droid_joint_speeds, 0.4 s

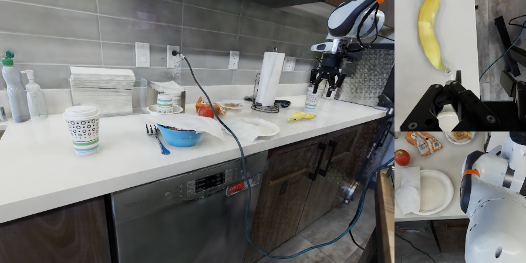R joints -17 -6 -24 -134 -3 131 -104, 378 -323 163, 2 0 -100, -90 44 -2, 62. Camera 253 732 291, 56 -74 -36, -78 -62 7

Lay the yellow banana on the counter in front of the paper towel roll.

[-0.01, -0.05, 0.01, -0.03, -0.01, -0.02, 0.00, 0.30]
